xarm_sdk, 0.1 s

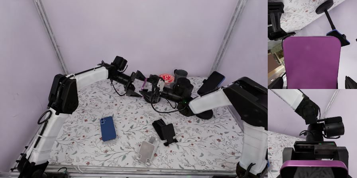R 369 -28 232, 39 92 9, 81 -38 45, 71. L 394 -27 194, -28 -91 -31, 80 -40 44, 94. Camera -174 4 668, 76 3 -64, 2 -100 -2
right.set_servo_cartesian([368.9, -27.7, 232.0, 79.1, -62.6, 166.9])
right.set_gripper_position(639)
left.set_servo_cartesian([394.3, -26.6, 194.1, 125.1, 57.5, 13.4])
left.set_gripper_position(844)

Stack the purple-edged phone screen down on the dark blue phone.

right.set_servo_cartesian([369.5, -27.9, 231.5, 79.3, -62.7, 166.3])
right.set_gripper_position(500)
left.set_servo_cartesian([393.2, -25.5, 194.0, 125.1, 57.5, 13.4])
left.set_gripper_position(502)
